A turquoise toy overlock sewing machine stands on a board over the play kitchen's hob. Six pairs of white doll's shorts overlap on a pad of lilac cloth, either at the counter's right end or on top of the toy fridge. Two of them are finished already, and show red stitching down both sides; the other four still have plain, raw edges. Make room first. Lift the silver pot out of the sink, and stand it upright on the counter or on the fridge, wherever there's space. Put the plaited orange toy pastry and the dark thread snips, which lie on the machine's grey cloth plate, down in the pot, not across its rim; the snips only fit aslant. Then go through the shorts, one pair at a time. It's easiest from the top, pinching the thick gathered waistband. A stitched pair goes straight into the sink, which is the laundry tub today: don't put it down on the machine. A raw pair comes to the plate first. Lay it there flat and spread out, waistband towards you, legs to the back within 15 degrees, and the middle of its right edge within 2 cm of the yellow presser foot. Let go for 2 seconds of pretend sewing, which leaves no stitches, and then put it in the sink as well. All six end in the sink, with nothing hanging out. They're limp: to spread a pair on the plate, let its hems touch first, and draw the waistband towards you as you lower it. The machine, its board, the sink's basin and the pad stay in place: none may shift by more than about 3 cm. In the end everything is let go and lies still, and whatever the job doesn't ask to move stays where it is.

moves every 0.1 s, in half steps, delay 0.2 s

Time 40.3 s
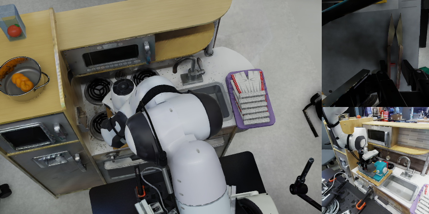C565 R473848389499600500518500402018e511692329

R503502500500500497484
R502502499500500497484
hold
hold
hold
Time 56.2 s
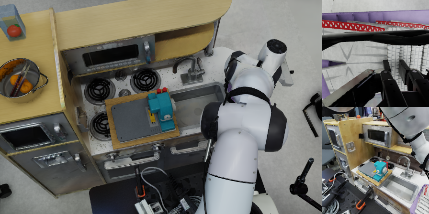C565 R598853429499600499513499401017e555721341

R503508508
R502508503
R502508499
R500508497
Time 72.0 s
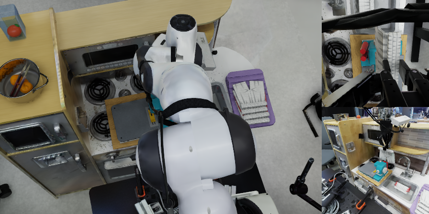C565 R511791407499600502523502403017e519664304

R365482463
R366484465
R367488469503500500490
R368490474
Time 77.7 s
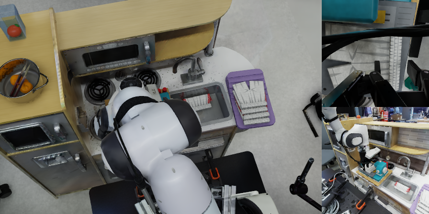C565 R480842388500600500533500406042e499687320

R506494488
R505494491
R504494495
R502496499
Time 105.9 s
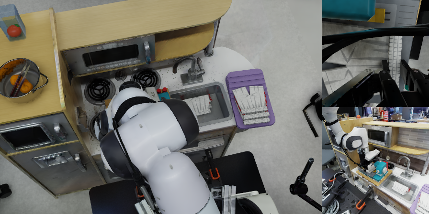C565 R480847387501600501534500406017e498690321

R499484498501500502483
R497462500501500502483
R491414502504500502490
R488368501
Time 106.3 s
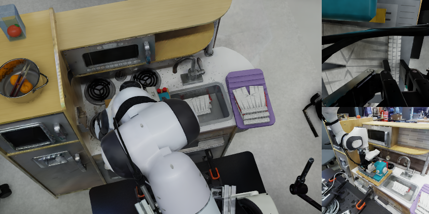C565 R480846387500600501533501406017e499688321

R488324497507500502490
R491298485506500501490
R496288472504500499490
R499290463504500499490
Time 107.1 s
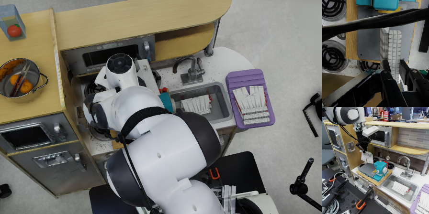C565 R474801395497599511533512406017e508667302

R664460532497506500490
R676490541
R674502545496502498490
R665504549496502501490
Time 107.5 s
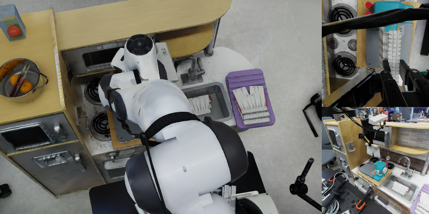C565 R494790403498599513529513405017e516662298

R657504558496502501490
R653504566497502502490
R648518573497502502490
R645532575497504502490
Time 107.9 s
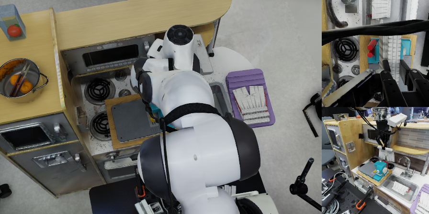C565 R520791412498599514526514404017e522664304

R620566569
R593592564
R553620552
R523636546498496501490
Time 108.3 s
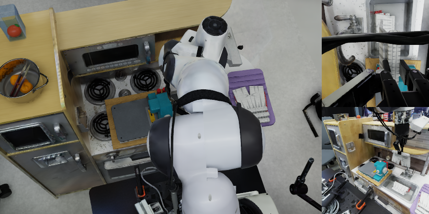C565 R542797422499599514522514404017e525671314

R502644542
R491644537504496502490
R490642536
R491640535504496502490
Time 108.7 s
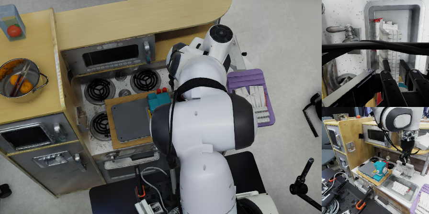C565 R544818426499599513522513403017e525684327

R494638535
R496636534504496502490
R501620514501496502490
R507604492496498501490
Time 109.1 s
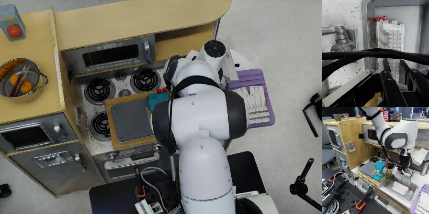C565 R543840428498599513523513403017e525698335

R514586469490498500490
R516572455486496498490
R512566457484496499490
R511564461483496498490
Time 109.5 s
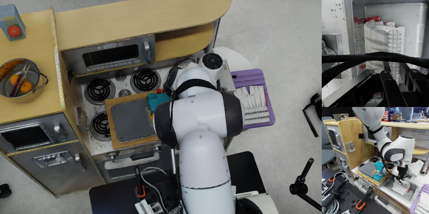C565 R544857424499600509522509403017e526710340

R508564471483496498490
R510566480482496496490
R511560489485498497490
R512554496486498495490
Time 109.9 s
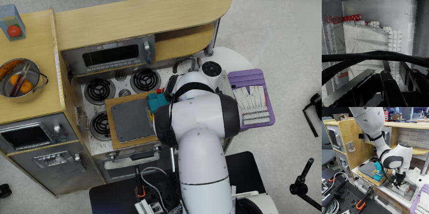C565 R545869417499600500523501403017e526718342

R510534503489498496514
R509514505492498496512
R509498508495498496512
R508488507495498496500
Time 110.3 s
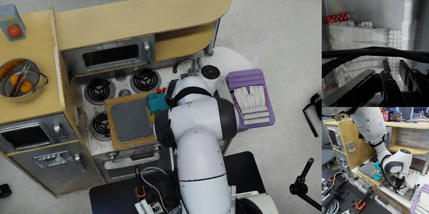C565 R545876416499600497523497403025e526724343

R508486504495498496500
R508486501495498496500
R507490499
R503492498
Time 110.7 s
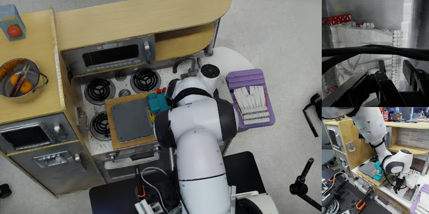C565 R546876417500600496523496403030e526725343

R500494497
R498496497
R498498497
hold
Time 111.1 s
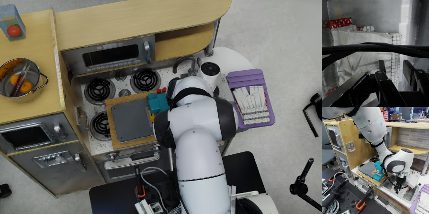C565 R546875417501600495524495403030e526725343

hold
hold
hold
hold
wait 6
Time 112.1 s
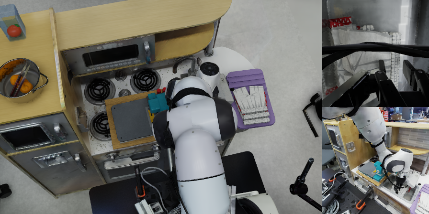C565 R546875417501600495524495403030e525725343

R498474501503500500500
R498452501507500502500
R500406503512502503500
R498366501518504504500
R500334497522504506500
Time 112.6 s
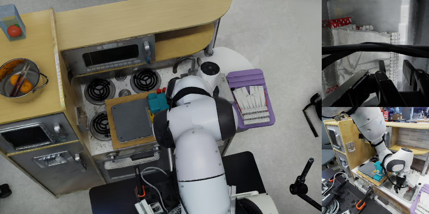C565 R547871417501600496523496403030e525720342

R503316490526504508500
R548350478521504507513
R594392468513504507513
R640444465506504505510
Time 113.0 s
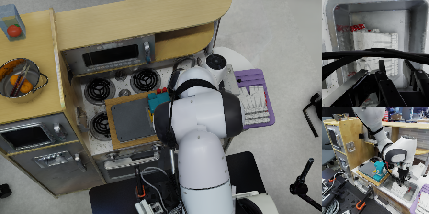C565 R550849420500600507520507402032e528704338

R669482470505506504500
R677504476505506504500
R670512484504504505500
R648524499498502504500
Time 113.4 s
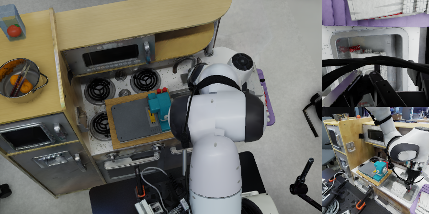C565 R573841414500600509516508402042e538695335

R632536516491500502500
R600544531487498500500
R575550538485496497500
R544544537489496496500
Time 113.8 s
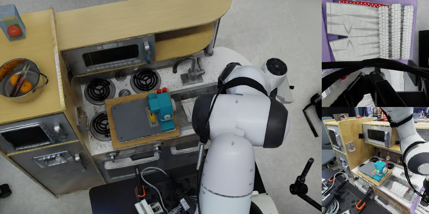C565 R595842410498600505512505401042e548698335

R523536536495496496500
R513526530
R508516524
R509510521
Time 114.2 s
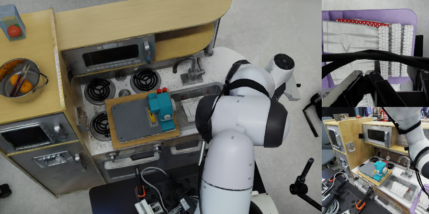C565 R599847412499600500514500401042e550705338

R508508519
R508508517
R506508511
R502506506
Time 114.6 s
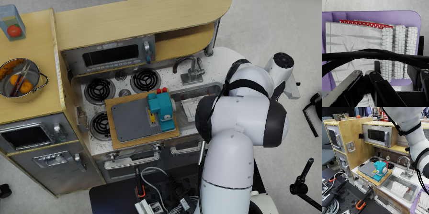C565 R600847413499600500514500401042e550707338

R501504502
hold
hold
R499496498
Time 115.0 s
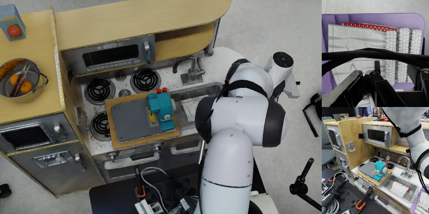C565 R601849414500600500515500401042e550708339

R499496498
R499496498
R499496498
R498496497
R496496498
R496496498
R496496498
R499496498
R499496498
R499496498
R499498498
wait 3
R498514497
R496530498500498500500
R494542499
R494552502
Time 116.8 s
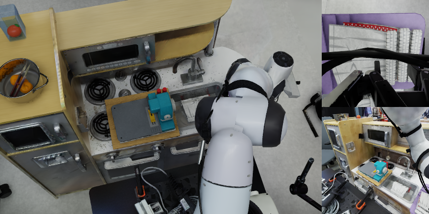C565 R601848414500600500515500401042e550709339

R496554505
R500554513
R505542519
R506532524506498498500
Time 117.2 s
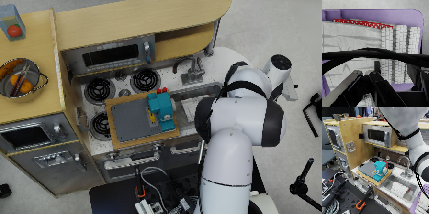C565 R599853412499600497515498401042e550711339

R507524525506498498500
R507520525507498499500
R506516524507498499460
R506514521507498499460
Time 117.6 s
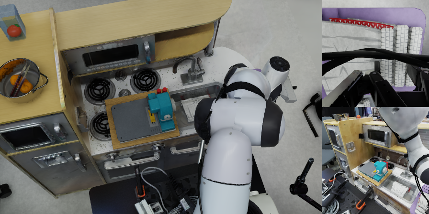C565 R599855412500600497515497401042e550712340

R504514518506498501461
R504512512503500500471
R505508509503500500480
R503508508503500500490
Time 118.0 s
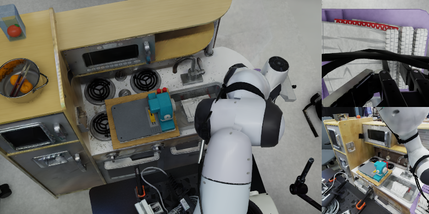C565 R599855414500600499516499401011e551713340

R504508505
R504508505
R502508503
R501508502
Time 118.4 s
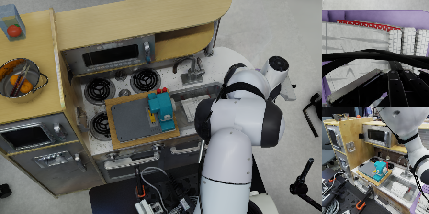C565 R600856414500600499516499401000e551714340

R501508502
R500508500
R500508500
R500498500500498500540
R500488500500498500540
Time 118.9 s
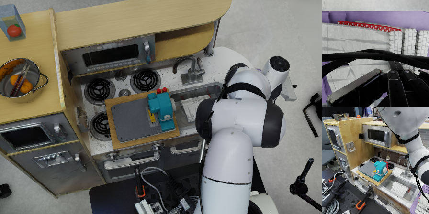C565 R600856414500600500515500401000e551714340

R500474500500498500539
R499460498500498500530
R499450498500498500521
R498444494500498500512
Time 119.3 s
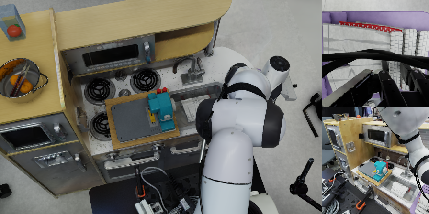C565 R600855415500600500515500401030e551713340

R497452490
R496462482
R494472476
R492476473494498502500
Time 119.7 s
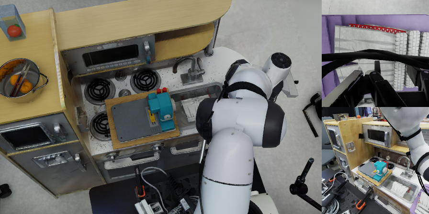C565 R601851418501600503515502401042e551712340

R492476473494498502500
R493478475494498502500
R492482481
R493490485
